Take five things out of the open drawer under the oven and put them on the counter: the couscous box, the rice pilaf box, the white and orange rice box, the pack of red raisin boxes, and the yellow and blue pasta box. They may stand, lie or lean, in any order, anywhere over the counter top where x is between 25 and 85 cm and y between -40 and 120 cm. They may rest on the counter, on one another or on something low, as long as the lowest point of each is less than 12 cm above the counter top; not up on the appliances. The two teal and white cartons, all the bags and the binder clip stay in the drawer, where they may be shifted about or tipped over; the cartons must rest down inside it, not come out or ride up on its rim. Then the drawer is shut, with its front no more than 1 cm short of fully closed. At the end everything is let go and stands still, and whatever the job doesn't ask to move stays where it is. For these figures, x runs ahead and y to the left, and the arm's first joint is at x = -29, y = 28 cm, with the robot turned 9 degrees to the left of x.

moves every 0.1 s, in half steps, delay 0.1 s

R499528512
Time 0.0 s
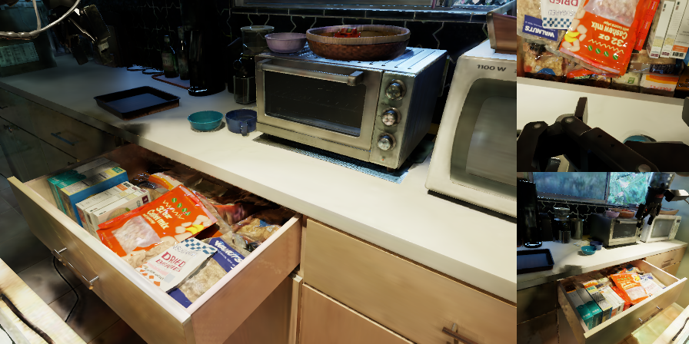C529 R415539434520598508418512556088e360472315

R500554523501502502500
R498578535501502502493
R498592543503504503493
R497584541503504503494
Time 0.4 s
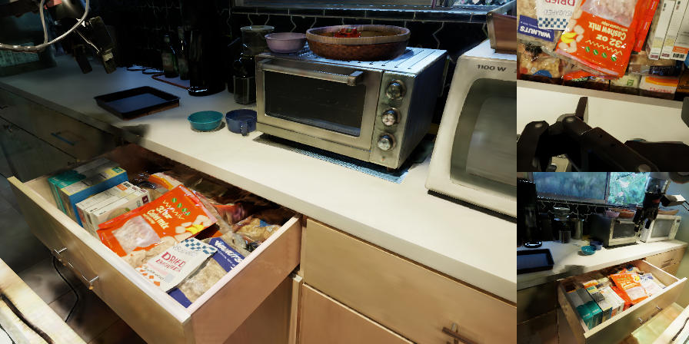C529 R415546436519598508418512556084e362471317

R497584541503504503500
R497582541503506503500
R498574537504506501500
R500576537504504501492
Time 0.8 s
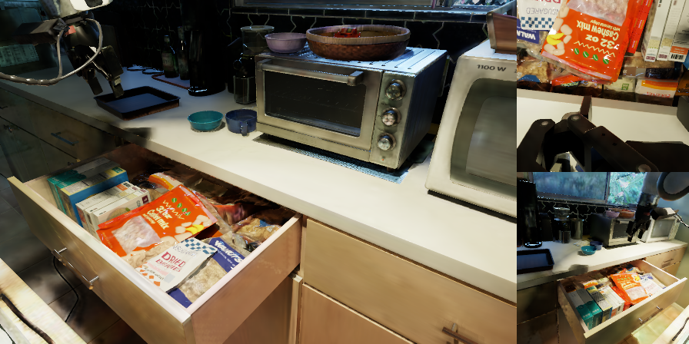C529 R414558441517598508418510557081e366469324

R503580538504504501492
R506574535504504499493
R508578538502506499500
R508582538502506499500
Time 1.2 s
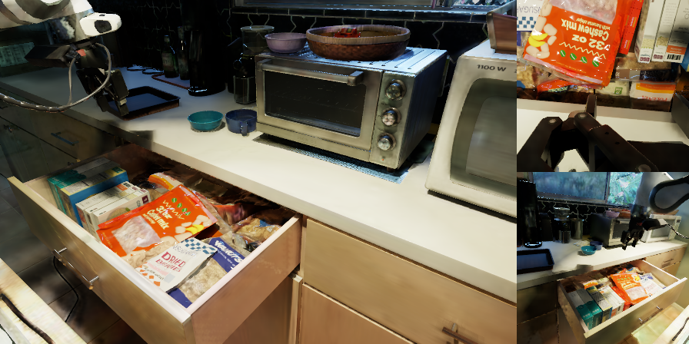C529 R413570446515598509419507558073e370468331

R508574536
R508578538502504499492
R507582540502504499492
R508574538502504499494
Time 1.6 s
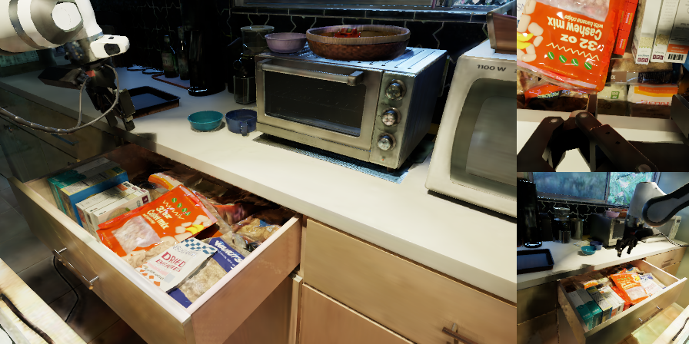C529 R413581451514599509420506560068e375468339

R507578540504504501500
R506582543
R507572542
R506576545504504501492
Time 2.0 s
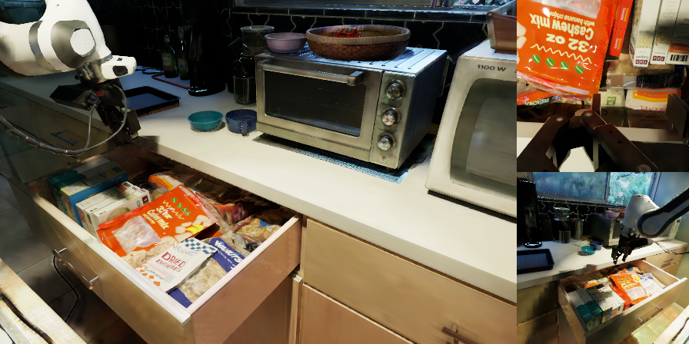C529 R413594455514599510421505561065e381470348

R506578550504504501492
R506572550504504501493
R506576552503504503500
R505580554503504503500
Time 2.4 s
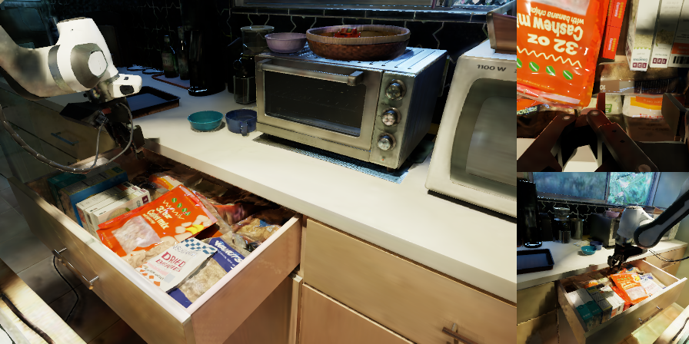C529 R413605459513599510421504562057e388473357

R508574550503504503500
R509570548504504501493
R508562546504504501493
R505552541504504501494
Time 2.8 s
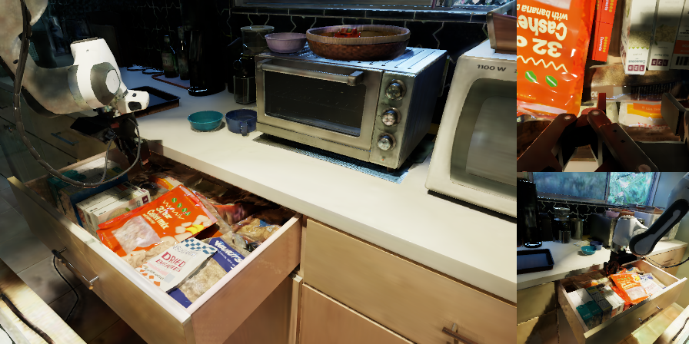C529 R413616464512599510422502563053e395478366

R504544537
R505532533
R504526528
R505520526
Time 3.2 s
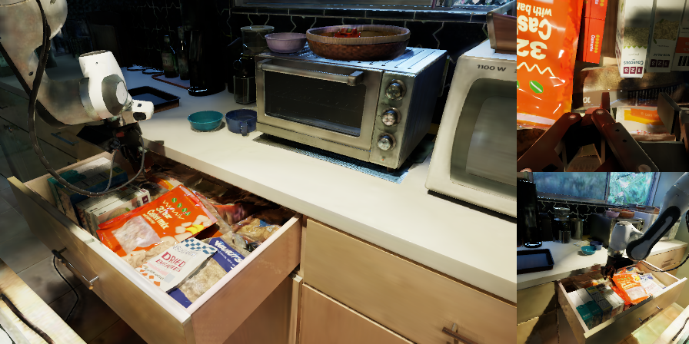C529 R413623467510599510423501564049e398482372

R505518524
R506518523
R506518523
R506518523
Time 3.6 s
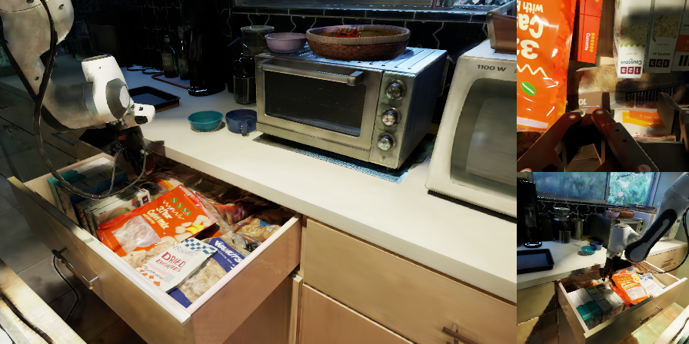C529 R413626469510599510423501564049e399484375

R505512518
R506506516
R506502514
R506500514
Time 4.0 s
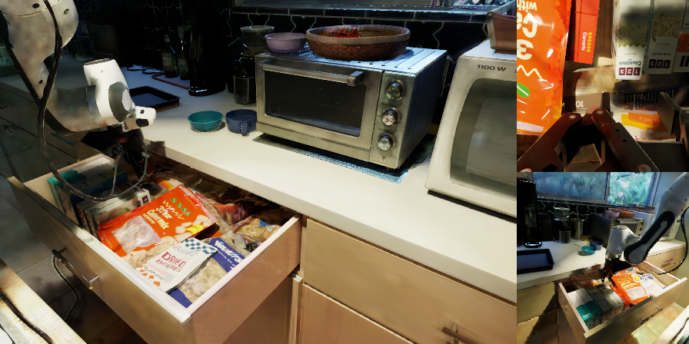C529 R413628469510599510423501564049e400485377

R507500512
R504500509
R502500507
R501500504
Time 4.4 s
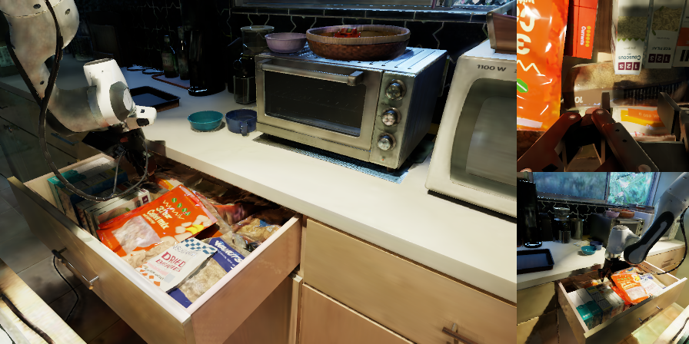C529 R413627471511599512423501564049e400485377

hold
hold
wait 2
R502516501502502501500
R503532503
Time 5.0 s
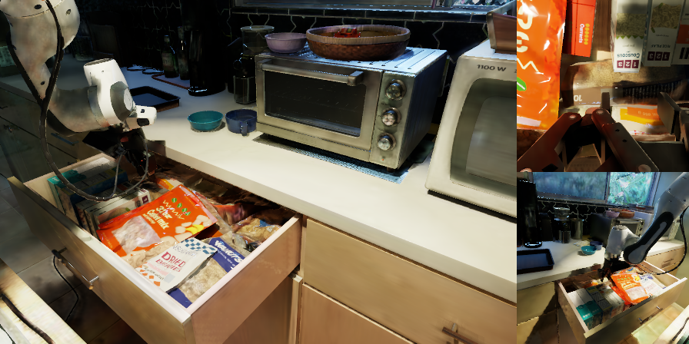C529 R414628471511599512423501564049e400486378

R504544501
R501548498
R500544500
R499540502
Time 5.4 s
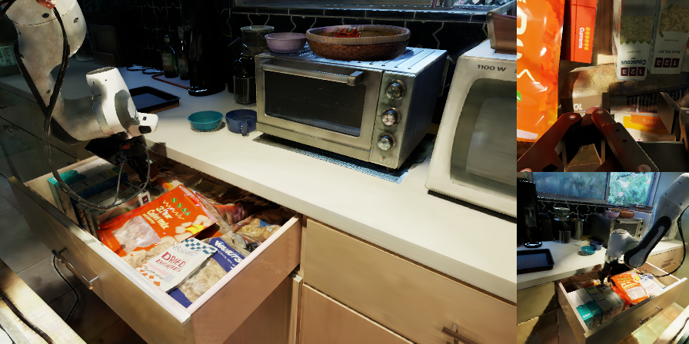C529 R414633471511599512424501565049e401488380

R493530496
R487524488
R476514474
R470506460
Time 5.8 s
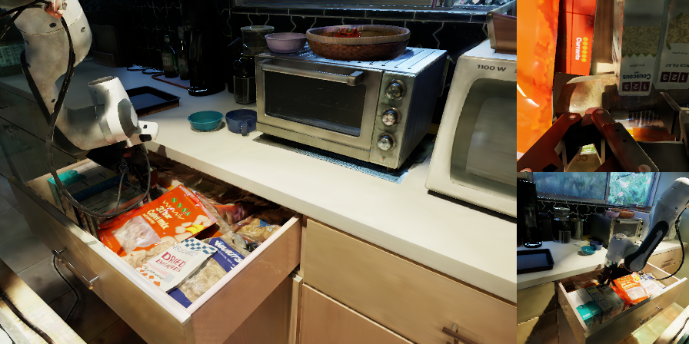C529 R413638470511599512424501565049e401491383

R464500450
R464494444
R468488445
R474484447
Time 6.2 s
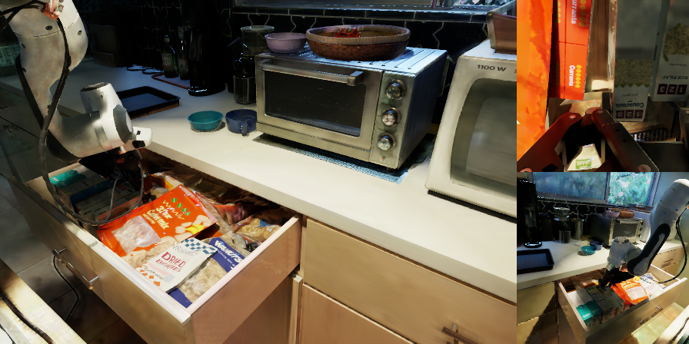C529 R408641467511599513424500565049e400491384

R480484455
R486488461
R490488468498500499460
R493488473498500499460
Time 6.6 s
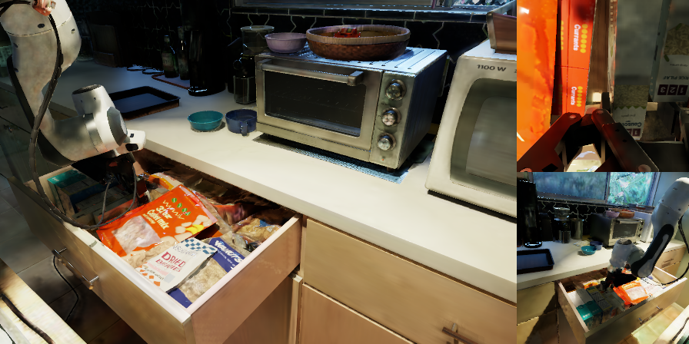C529 R406641463511599513424500565048e398489383

R496486476498500499460
R498486479498500499463
R498484479500500500472
R498484479500500500472
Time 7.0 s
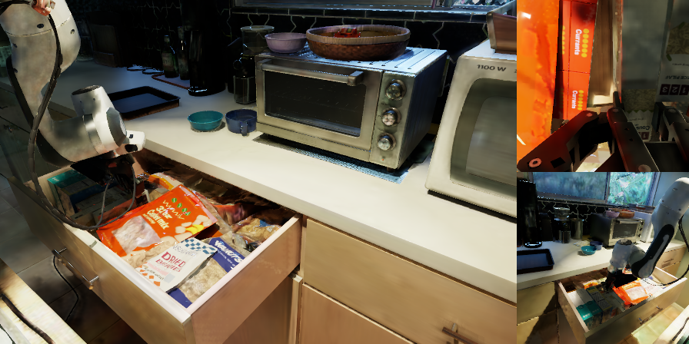C529 R405642463511599512424500565028e398489383

R499484481500500500472
R499486487
R500490492
R501496498
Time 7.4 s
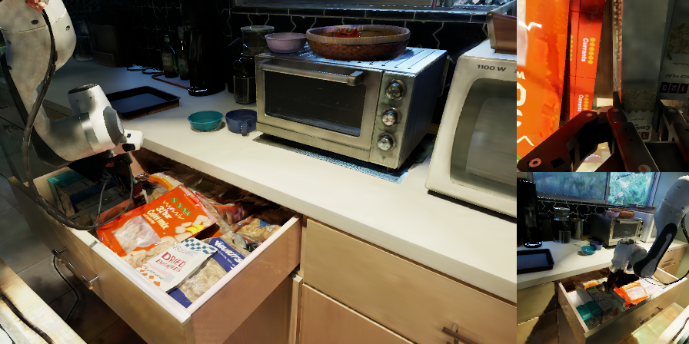C529 R405640460511599512424501564028e397487381

hold
R501480502
R502456501
R500418500
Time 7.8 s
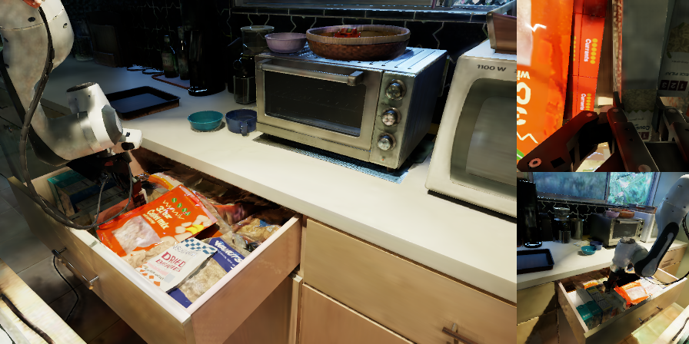C529 R405638460511599513424500565028e397486379

R501388496
R501368490
R498358487
R497362482494498498490
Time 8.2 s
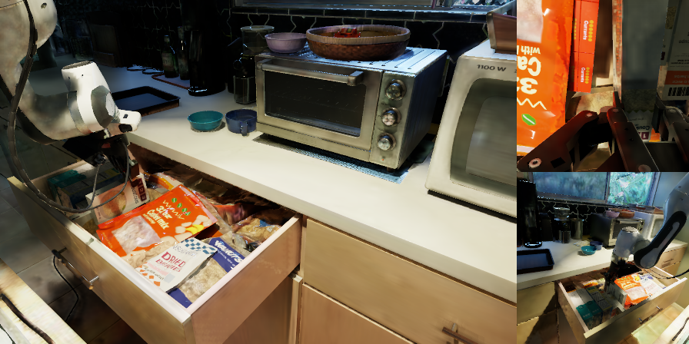C529 R406624462510598514425498566028e394479370

R495368482494498498490
R494410484
R495448488
R495482490
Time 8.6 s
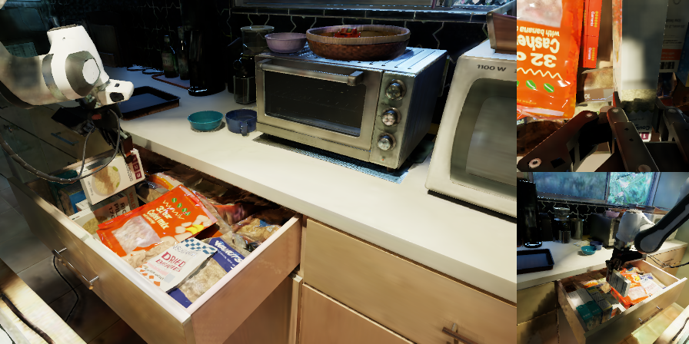C529 R406606460512598514425500566028e387473358

R493500494495496503490
R492504500497496503490
R493500504
R492498506
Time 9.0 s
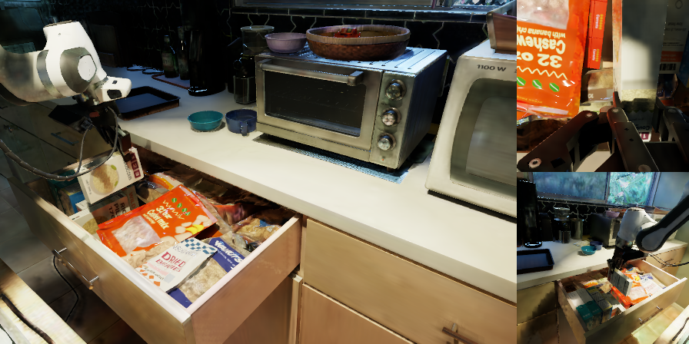C529 R406605459512598513424501565028e385472355

R496498505
R498498506
R500498506
R502498507
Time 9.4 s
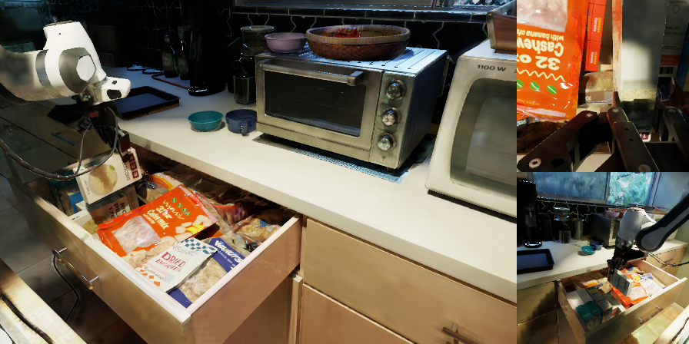C529 R405605459511599513424500565028e385472355

R502498507
R501500504
hold
R499504502
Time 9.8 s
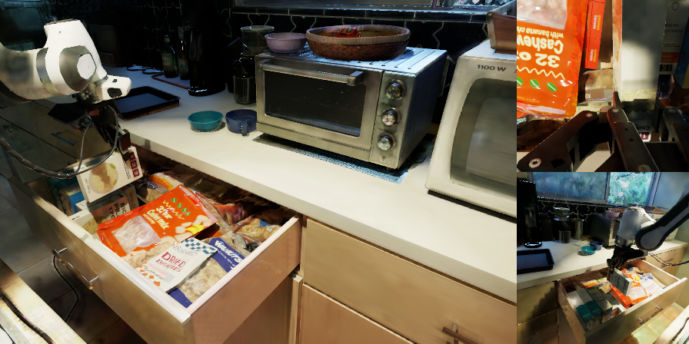C529 R405604459511599513424500565028e385472356

R499504502
R499504502
hold
hold
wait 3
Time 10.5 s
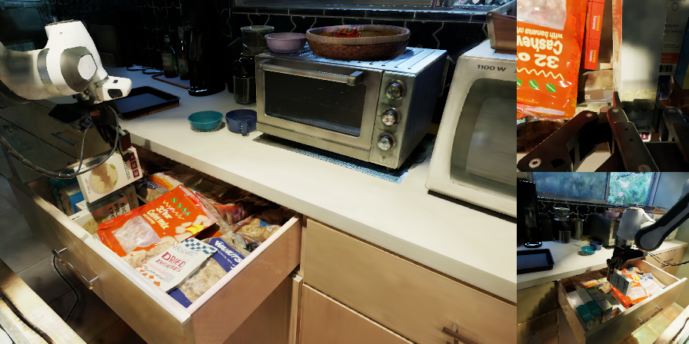C529 R405605459511599512424500565028e385472356

hold
R502472515
R503442532
R506412550
R506392558
R508386565
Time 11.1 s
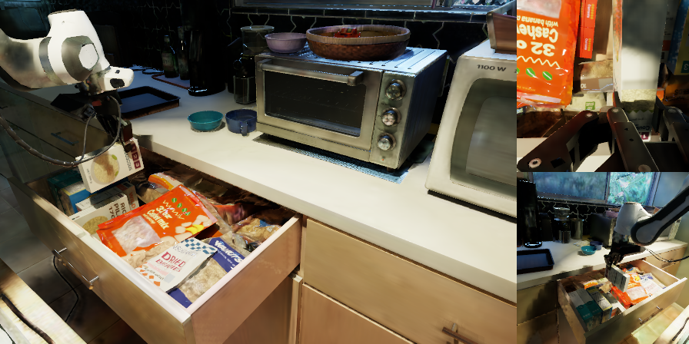C529 R406598465511599513424500565028e385472356

R511388570
R516412575
R520436581
R518462576
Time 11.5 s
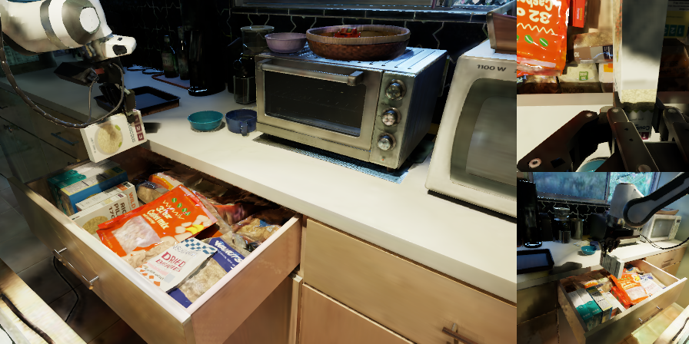C529 R408581475512598513424500565028e385472356

R524488584
R530502590
R531508586
R536510592
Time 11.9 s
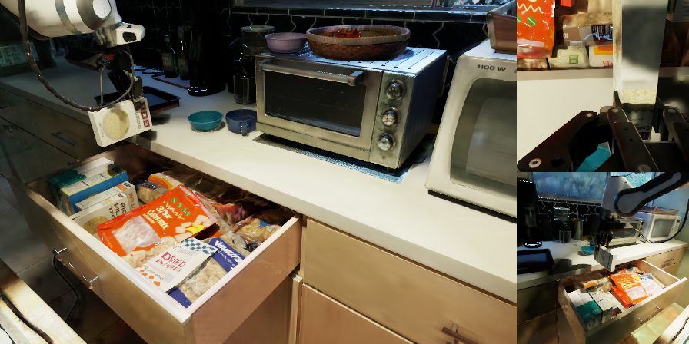C529 R411577486509599514424498565028e390475363

R541512595497498497490
R538510590
R541510595497500495490
R543512598498498493490
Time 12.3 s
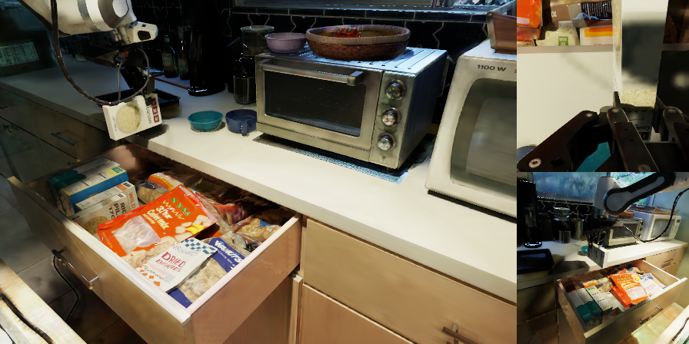C529 R415578498508599513423497564028e396481373

R540510593498498493490
R544512594498498493490
R549514595498500493490
R549514589498500493490
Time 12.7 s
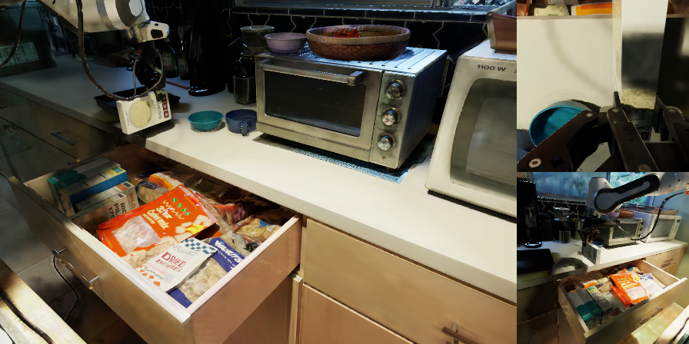C529 R420578509508599513423497564028e400490383

R549520581498500493490
R548524572498498491490
R544524563498498491490
R536518550498498491490
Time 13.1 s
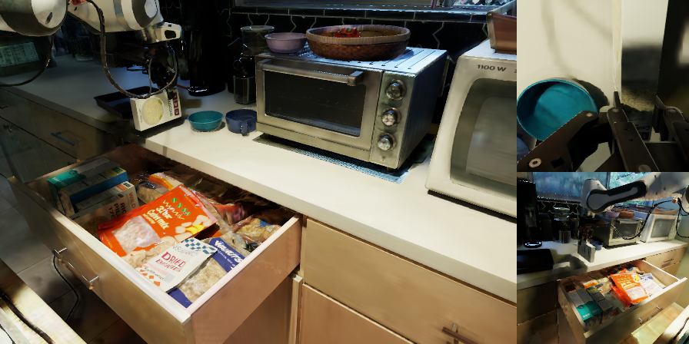C529 R426581519507599513423497564028e403500392

R525522536498500491490
R518522526498500491490
R511524518499500489490
R511522513499498489490
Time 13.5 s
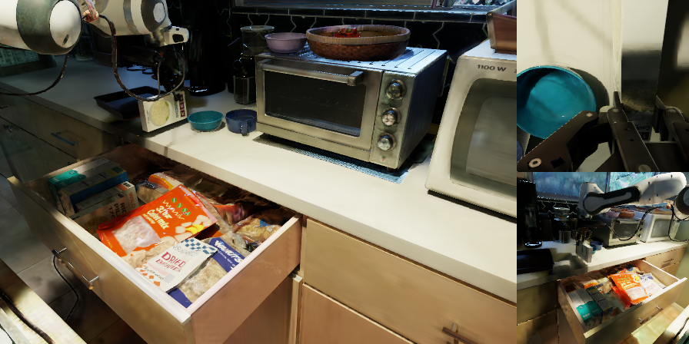C529 R429584524506599513423496564028e404506396

R509518511499498489490
R509518511499498489490
R510518509499500489490
R510520509499500489490
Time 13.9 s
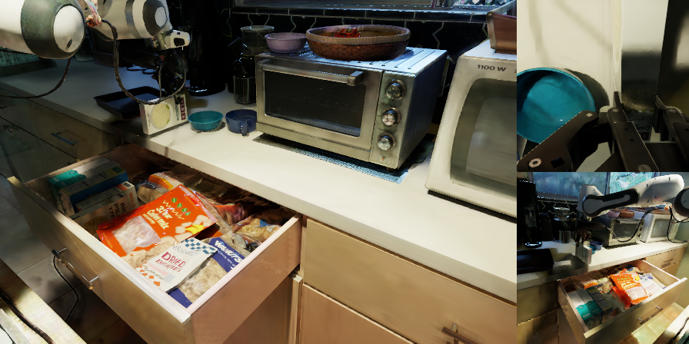C529 R429586524506599512423497564028e404508397

R510516509501500488490
R509510511501500488490
R509506511501500488490
R509504511501500488490
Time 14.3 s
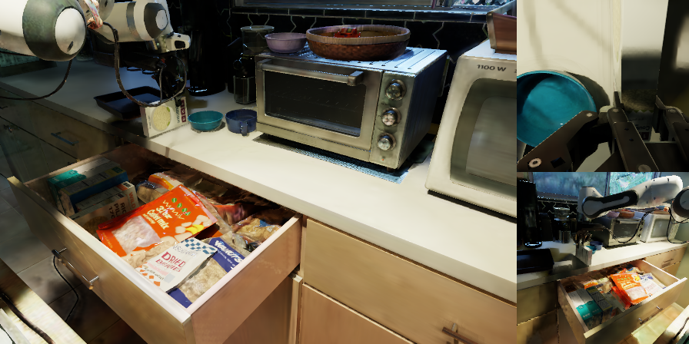C529 R429588524506599511423497564028e404509397

R509504511503500488490
R509504511503500490490
R505504510502500492490
R502504507
R501502504
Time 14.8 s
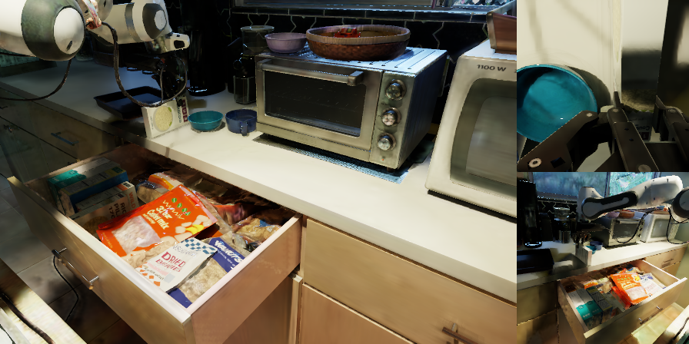C529 R430588525509599512422500563028e404509398

hold
hold
hold
hold
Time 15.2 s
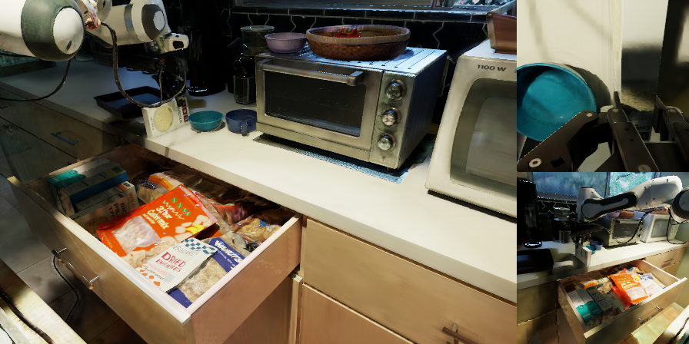C529 R430589525511599512423500563028e403509398

hold
R500500500500500500518
R500500500500500500518
R500500500500500500518
